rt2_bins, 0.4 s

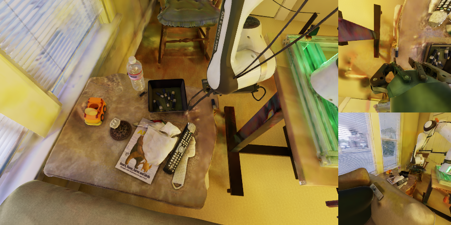R 339 -49 85, 1 -2 -100, 98 17 0, 50. Camera 496 383 721, 4 -45 -89, -100 -9 0

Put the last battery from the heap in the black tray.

0 127 129 98 129 128 128 109
